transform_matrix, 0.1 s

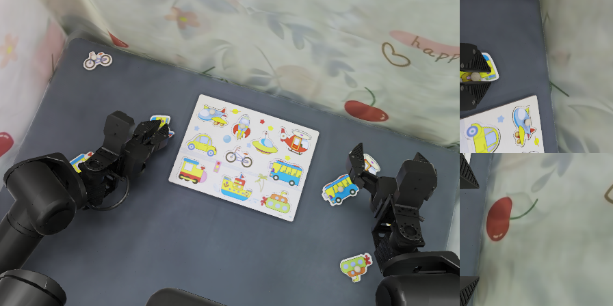R 487 -234 137, 81 12 -57, 14 -99 -1, 108. L 409 243 28, 70 -12 -71, -18 -98 -1, 12. Camera 173 -3 1015, 23 7 -97, 31 -95 0
right matrix: 0.566 0.137 0.813 0.487 0.071 -0.990 0.118 -0.234 0.821 -0.009 -0.570 0.137; gripper: 0.108
left matrix: 0.695 -0.178 0.696 0.409 -0.130 -0.984 -0.122 0.243 0.707 -0.006 -0.707 0.028; gripper: 0.012

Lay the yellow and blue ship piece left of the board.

left matrix: 0.696 -0.181 0.694 0.407 -0.131 -0.983 -0.125 0.242 0.706 -0.004 -0.709 0.022; gripper: 0.026
